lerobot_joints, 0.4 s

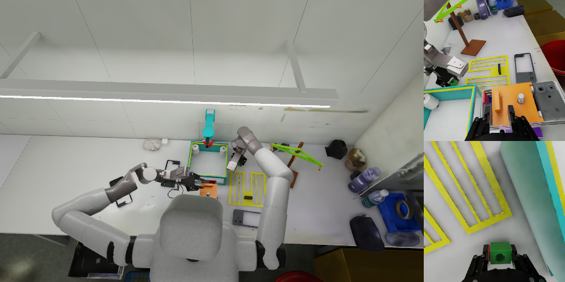R joints 90 16 -128 -42 9 -40 58, 553 -197 32, 0 1 -100, 48 88 1, 35. L joints -61 65 76 -121 -47 13 -35, 333 5 207, 6 -88 -47, -98 2 -17, 29. Camera -126 -46 1235, 57 1 -82, 3 -100 1
{"right_j1.pos": 90.2, "right_j2.pos": 16.4, "right_j3.pos": -128.1, "right_j4.pos": -42.5, "right_j5.pos": 9.2, "right_j6.pos": -39.8, "right_j7.pos": 58.4, "right_grip.pos": 50, "left_j1.pos": -61.2, "left_j2.pos": 64.5, "left_j3.pos": 76.4, "left_j4.pos": -120.8, "left_j5.pos": -47.3, "left_j6.pos": 13.2, "left_j7.pos": -35.4, "left_grip.pos": 41}

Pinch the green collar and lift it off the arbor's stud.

{"right_j1.pos": 87.8, "right_j2.pos": 15.0, "right_j3.pos": -128.3, "right_j4.pos": -39.1, "right_j5.pos": 8.5, "right_j6.pos": -40.5, "right_j7.pos": 57.1, "right_grip.pos": 0, "left_j1.pos": -62.9, "left_j2.pos": 60.0, "left_j3.pos": 75.8, "left_j4.pos": -119.2, "left_j5.pos": -51.5, "left_j6.pos": 19.6, "left_j7.pos": -35.4, "left_grip.pos": 40}
